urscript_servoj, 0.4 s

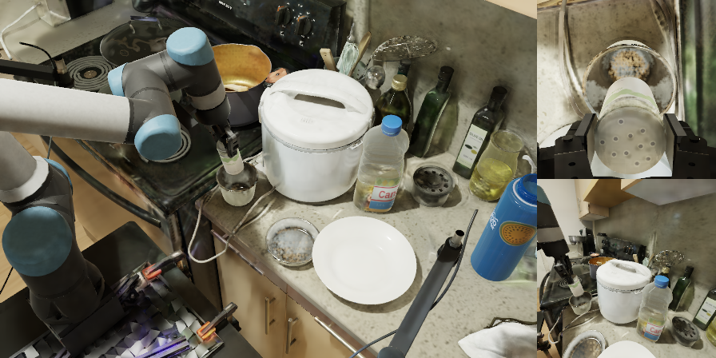R joints -209 -103 128 -126 -86 161, 425 -63 153, 20 -3 -98, 16 99 0, 42. Camera -101 -677 925, 49 45 -74, 68 -74 0
servoj([-3.6479, -1.8050, 2.2364, -2.1940, -1.5012, 2.8054])
rq_move(130)

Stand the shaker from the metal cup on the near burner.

servoj([-3.5645, -1.8376, 2.2470, -2.1345, -1.4390, 2.4510])
rq_move(250)
